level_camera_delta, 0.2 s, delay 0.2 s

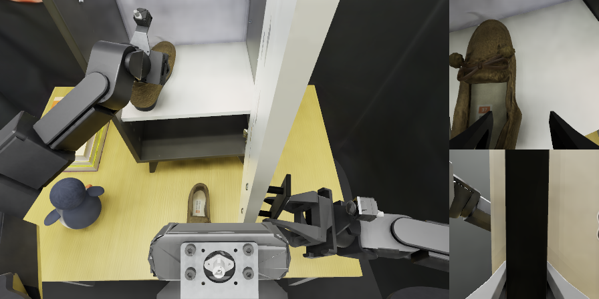R 75 395 130, -93 -34 12, 13 0 99, 30. L -160 439 498, 19 70 68, 97 -1 -26, 51. Camera 886, 1 85 52, 100 -1 0

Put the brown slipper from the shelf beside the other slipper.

R500502501500501500470 L490501512496501501499
